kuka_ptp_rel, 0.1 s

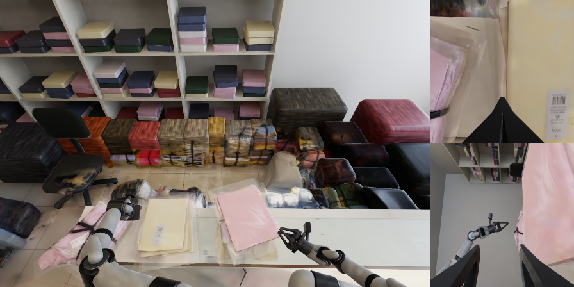R joints -18 86 -52 -105 124 26 -58, 377 -220 218, 57 82 4, 3 2 -100, 39. L joints -60 64 -67 -67 80 43 -10, 458 481 198, 37 1 -93, 2 -100 0, 0. Camera -52 53 1212, 71 3 -71, 3 -100 -2

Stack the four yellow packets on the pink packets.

R: PTP_REL {A1 -0.48, A2 -0.54, A3 -2.51, A4 -5.96, A5 0.55, A6 -5.06, A7 4.57}
R: GRIP(43.8)
